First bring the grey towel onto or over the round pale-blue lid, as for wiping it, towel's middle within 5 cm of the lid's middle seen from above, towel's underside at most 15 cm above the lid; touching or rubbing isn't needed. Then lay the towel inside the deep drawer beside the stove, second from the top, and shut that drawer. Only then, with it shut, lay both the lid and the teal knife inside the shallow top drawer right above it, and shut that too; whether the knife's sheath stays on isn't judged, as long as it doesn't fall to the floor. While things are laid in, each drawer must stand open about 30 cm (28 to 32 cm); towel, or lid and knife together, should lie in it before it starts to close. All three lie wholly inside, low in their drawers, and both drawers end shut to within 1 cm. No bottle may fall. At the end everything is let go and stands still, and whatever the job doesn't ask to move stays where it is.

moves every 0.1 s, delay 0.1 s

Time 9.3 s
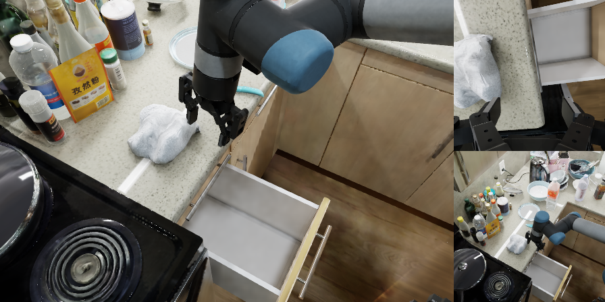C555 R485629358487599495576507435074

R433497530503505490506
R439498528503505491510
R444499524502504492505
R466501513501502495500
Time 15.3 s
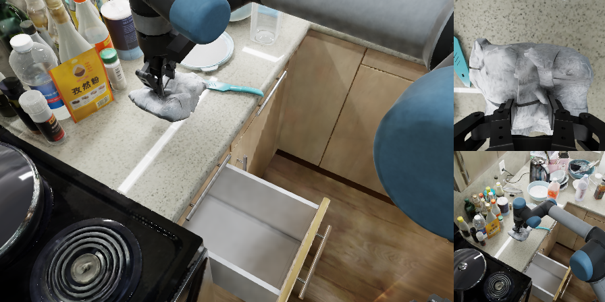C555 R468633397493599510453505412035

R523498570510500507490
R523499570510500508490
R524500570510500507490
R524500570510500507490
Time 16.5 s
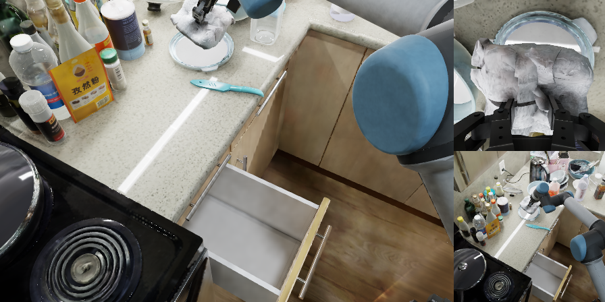C555 R485633454473589537450520416035

R501499502
hold
R501500482500496499490
R501500463499491497490
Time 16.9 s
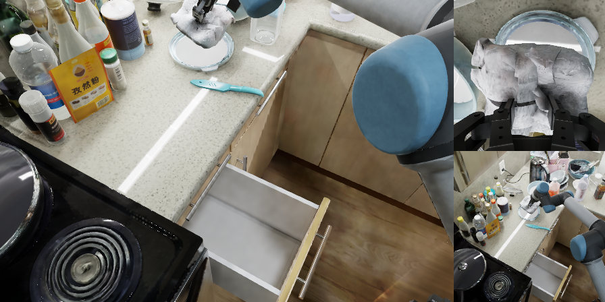C555 R485633454473589537451520415034

R500497438499485495490
R499494429499482494490
R499494421500481494490
R498493421500481494490
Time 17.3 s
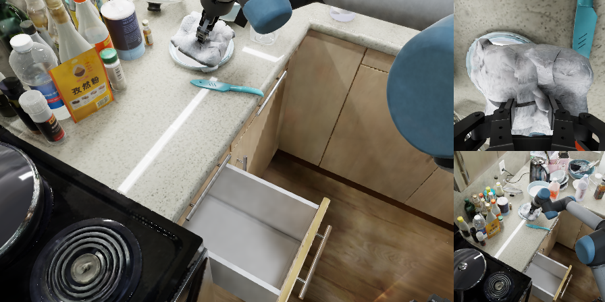C555 R487634430472591530470521407034

R498492421500481494490
R498493421499480494490
R502494421499480494490
R504494421499480494490
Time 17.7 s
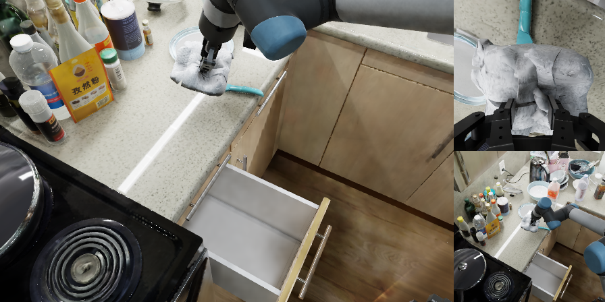C555 R487633403473594522495521402034

R510495421499481494490
R513495423499481494490
R522497424499481494490
R527498426500480494490
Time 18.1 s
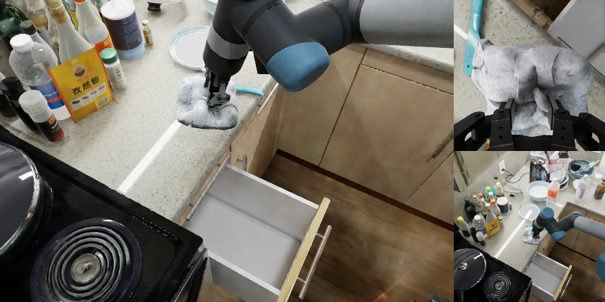C555 R493633375477596514520519404034

R538499431500481493490
R543499436500481493490
R547509441499481493490
R546520444499480494490
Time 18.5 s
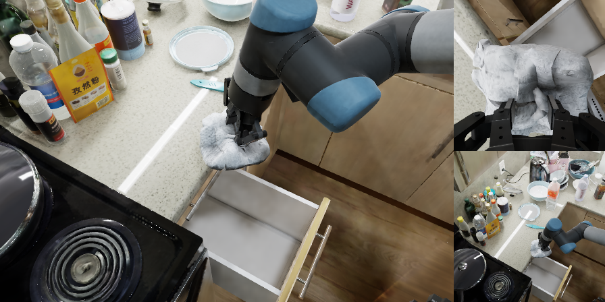C555 R508634352482598509543516411034

R536543459499480494490
R526558472499481494490
R511571488499481494490
R506574494499481493490
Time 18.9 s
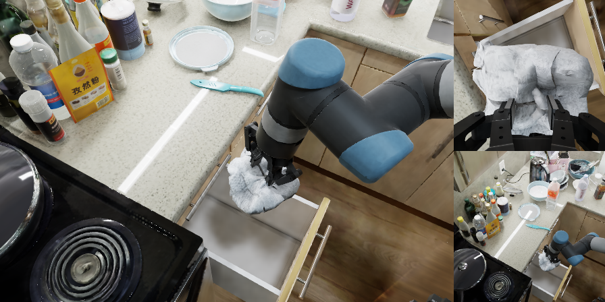C555 R519653341488599504564510424034

R501577498499481493490
R501577497499481493490
R500577498499481493490
R500577499499480493490
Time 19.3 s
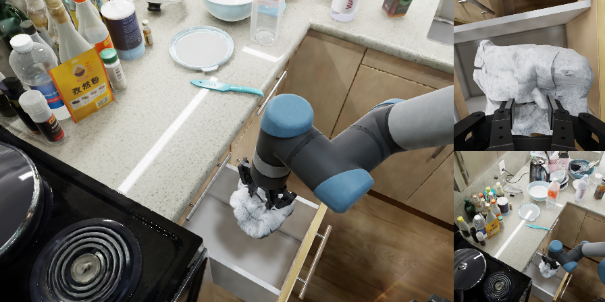C555 R519680341496600501581503442034

R500577499499487496490
R499576498499494498490
R499576498
R499576499
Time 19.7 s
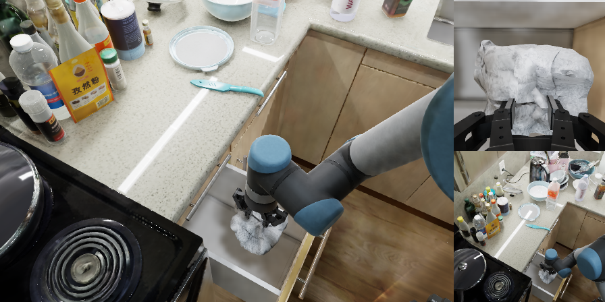C555 R519708341500600499587499451034

R500577499
R500577499
R499570499
R499563499
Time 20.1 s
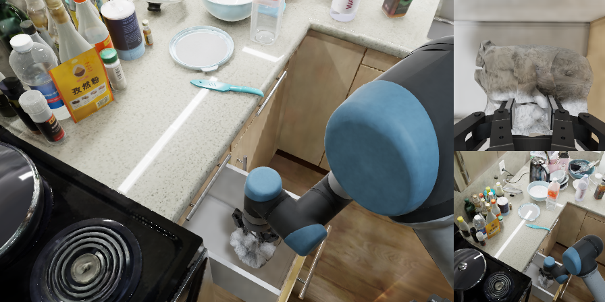C555 R519735340500600499587499451034

R499548499
R500538499
R500519499
R500508500
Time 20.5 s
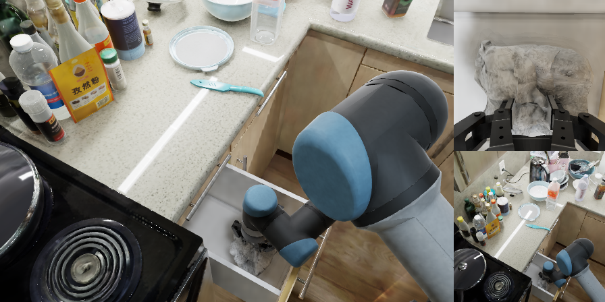C555 R519750340500600499587499451034

R499500500
hold
hold
R500499499500500500528
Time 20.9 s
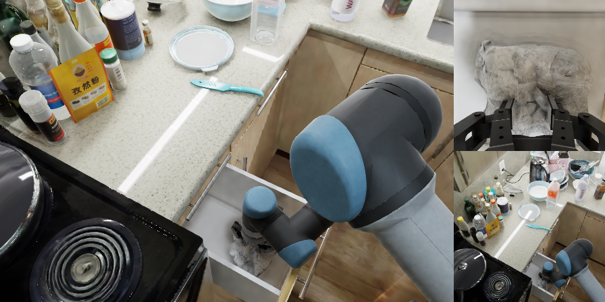C555 R519750340500600499587499451034

R500499499500500500528
R500499499501500500528
R499499500501500501520
R499480500500500501508
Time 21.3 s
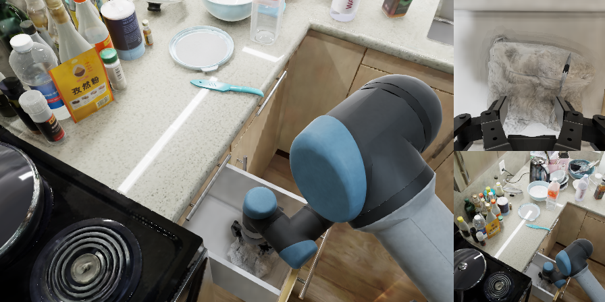C555 R519750340500600500587500451062

R500463500
R500439501
R500430502
R500423501497499505493
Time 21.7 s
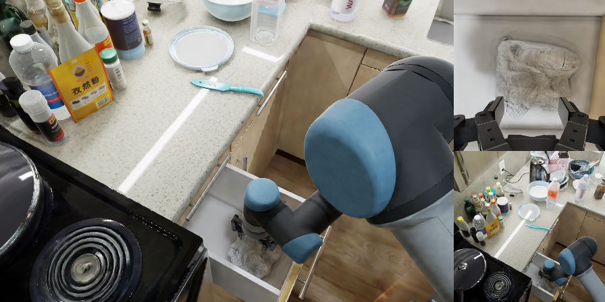C555 R519733340500600499587500451062

R499422501495499509493
R502423500493498512487
R504423500493498512493
R523434491492498512484
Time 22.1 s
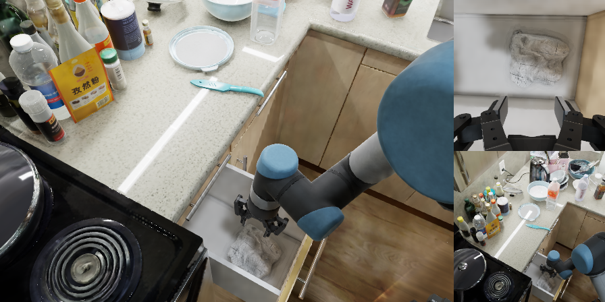C555 R519706339488599491588506453048

R539445484492498512489
R558470475492499512477
R564485474493498512487
R569499471493499512476
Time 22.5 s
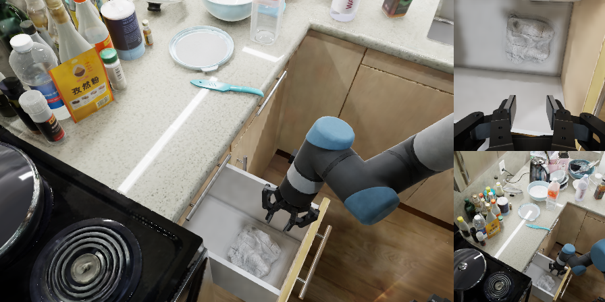C555 R537692332474594480587514453025

R569500471493498512486
R567509472493499512477
R566515473493498512488
R543539482493498512489
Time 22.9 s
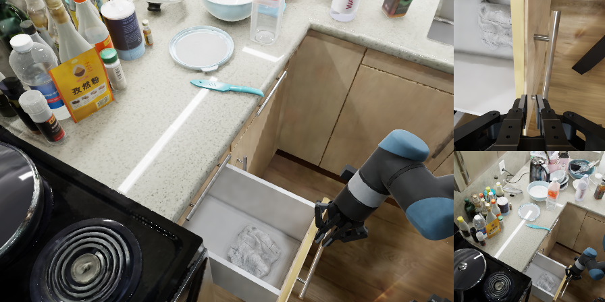C555 R561695322461587471586523454001

R522558491492498512500
R500564501494499509500
R495554504496500506500
R494529504
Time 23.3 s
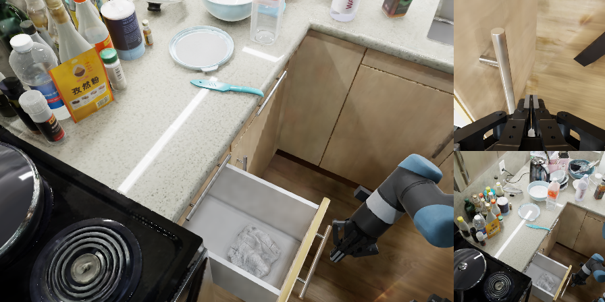C555 R565714320452580463583529453001

R497513501
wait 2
R495500503
R491501506
R483501510501499501499
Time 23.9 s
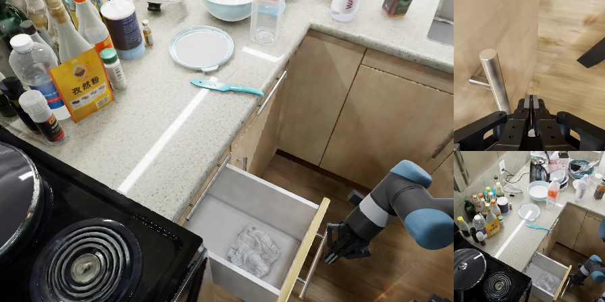C555 R563717321451579463583529453001

R500500500500500500499
R500500500
R514497490
R510499494
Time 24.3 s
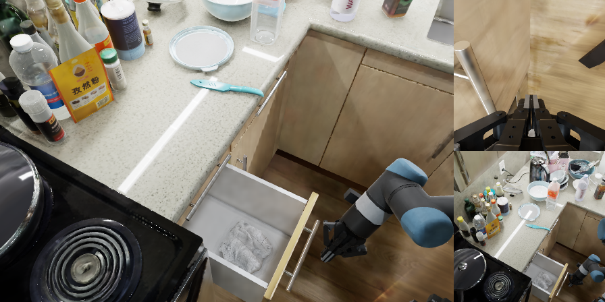C555 R563717321451579463583529453001

R505499498
hold
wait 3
R490501507
R480501514
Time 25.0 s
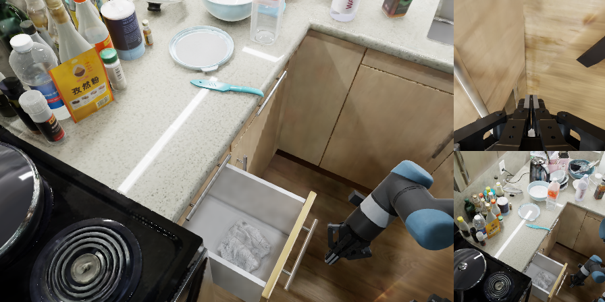C555 R564717320451579463583529453001

R475502517
R477502515
R484501510
R488500506
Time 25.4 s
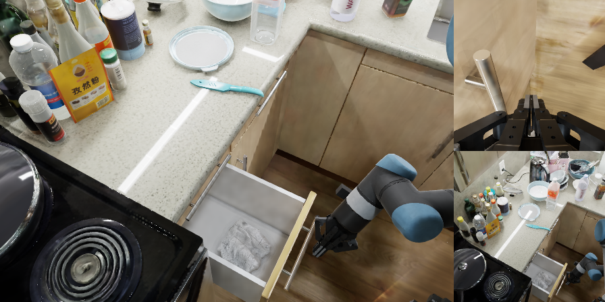C555 R556718326451579463583529453001

R492500503
R491500504
R484500508501499501499
R478501511502499502499
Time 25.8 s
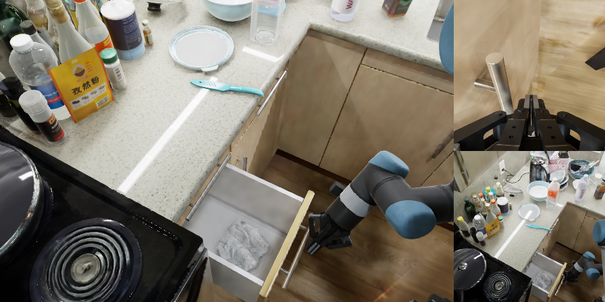C555 R553718328451579463583529453001

R465501519502499504499
R458501523502500505499
R445502530503500506499
R438502534504500507499
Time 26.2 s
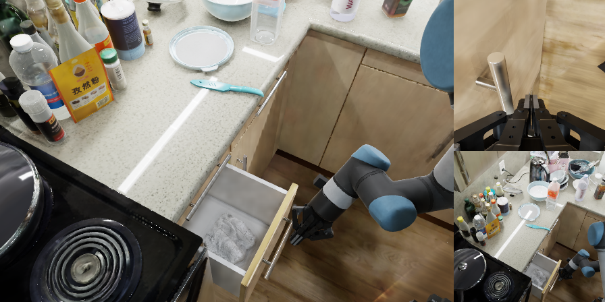C555 R539718335447578465582535454001

R432503537505500509499
R431503538505500510499
R437503534505500510499
R442503531505500509499
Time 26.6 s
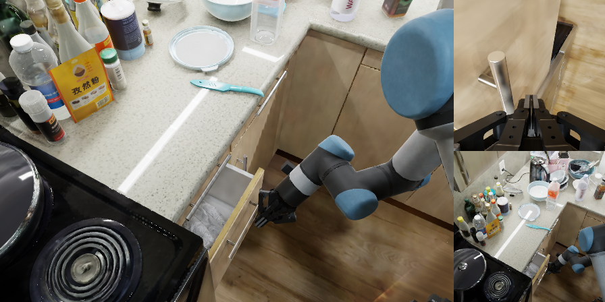C555 R515719349438573470577547457001

R454502524504500507499
R461502520504500506499
R475502512502500504499
R482502507
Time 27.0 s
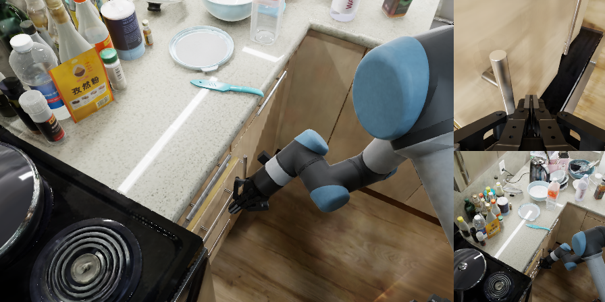C555 R501719357433569474573556459001

R489502503
R490502502
R494502500
R497501498
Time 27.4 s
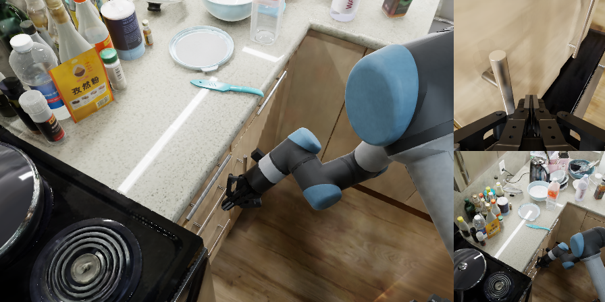C555 R498719359432569474572556459001

R499501497
R498501497
R498501498
R498501498
hold
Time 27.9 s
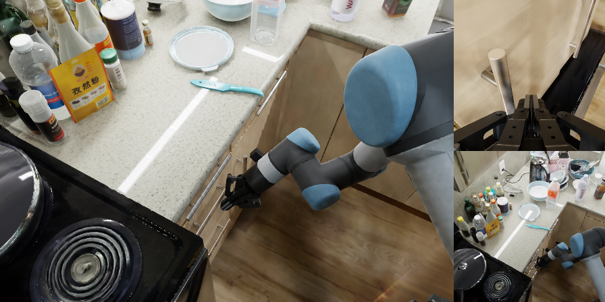C555 R498719358432569474572556459001

hold
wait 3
R511491494506502507514
R523482487511504513512
R530462486518506522523
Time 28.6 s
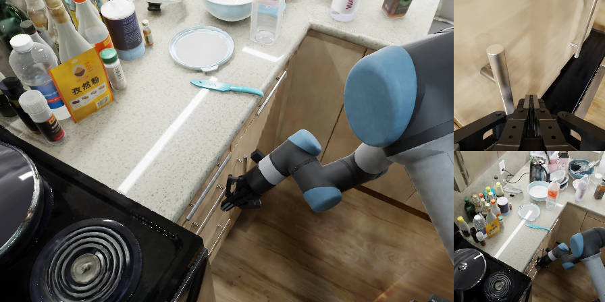C555 R501716356427565479567563462014

R528450490520507525511
R516438501522508527510
R505436509522509527500
R487440517520508524500
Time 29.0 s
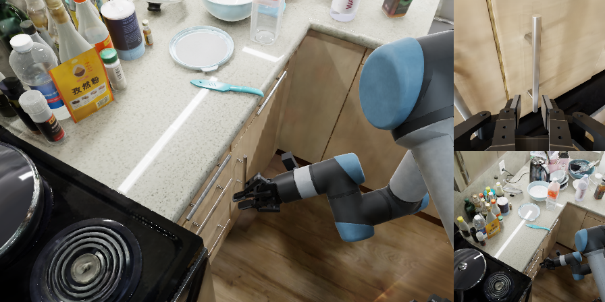C555 R507696355408540501539589477025

R478446517518507522500
R469470514510504513500
R468491509504502506500
R473505505
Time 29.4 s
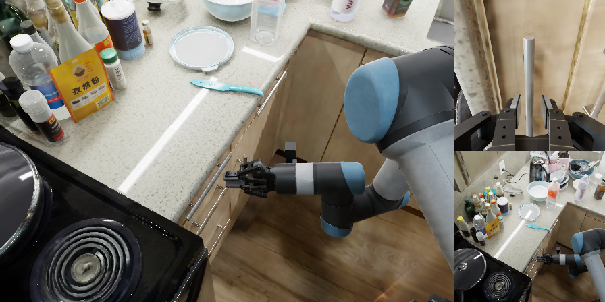C555 R497683360403520511519598489025

R480504504
R490502502
R496501501
hold
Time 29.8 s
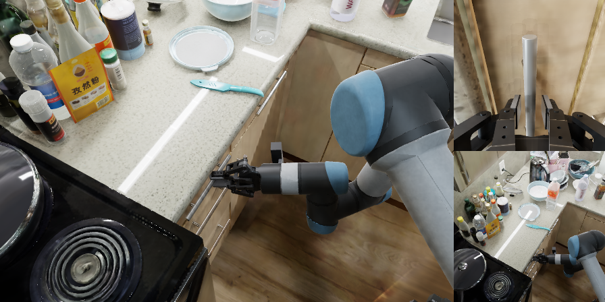C555 R492684361403520511519598489025

hold
R500499501500500500490
R500499501500500499490
R501499501500500499485
R501499501500500500494
